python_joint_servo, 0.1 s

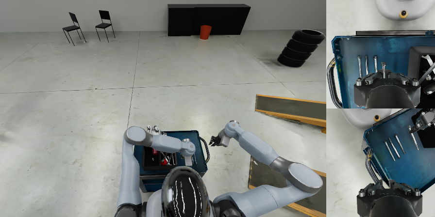R joints -108 -20 73 102 1 35 -60, 452 -328 166, 15 19 -97, 46 85 24, 17. L joints 135 87 -95 -99 -3 6 59, 381 -133 75, 17 -12 -98, 1 99 -12, 7. Camera -44 59 1158, 68 -1 -74, -2 -100 -1
right.servo_j([-1.890, -0.353, 1.268, 1.782, 0.026, 0.611, -1.053])
right.gripper.move(0.017)
left.servo_j([2.350, 1.520, -1.661, -1.735, -0.056, 0.110, 1.022])
left.gripper.move(0.007)

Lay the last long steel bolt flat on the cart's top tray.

right.gripper.move(0.018)
left.servo_j([2.449, 1.531, -1.632, -1.710, 0.021, 0.158, 0.997])
left.gripper.move(0.000)
